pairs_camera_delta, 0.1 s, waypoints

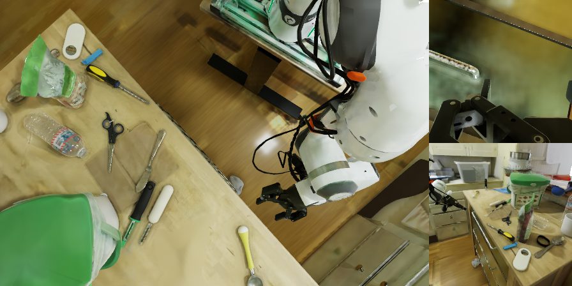R 164 214 876, -66 46 60, 71 64 29, 88. Camera 771, 0 -3 -100

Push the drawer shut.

position x=+12 y=-25 z=-11 rotation rx=-0.3 ry=+0.8 rz=+1.6
